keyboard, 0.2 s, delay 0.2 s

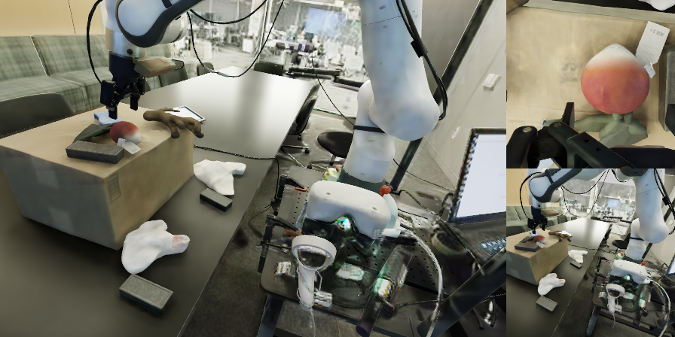R -333 287 682, -16 99 2, -20 -2 -98, 89. Camera 644, 8 52 85, 99 -14 0

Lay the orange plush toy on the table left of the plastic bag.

-
